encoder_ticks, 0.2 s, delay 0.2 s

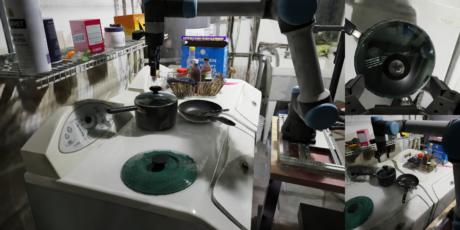R joints -166 -68 68 -92 -93 -1, 609 274 227, 3 -5 -100, 25 -97 6, 85. Camera 182 1233 467, 32 -87 -38, -94 -34 0
157,1275,2826,1004,989,2042,85

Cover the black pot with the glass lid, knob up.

157,1273,2828,1002,989,2042,85
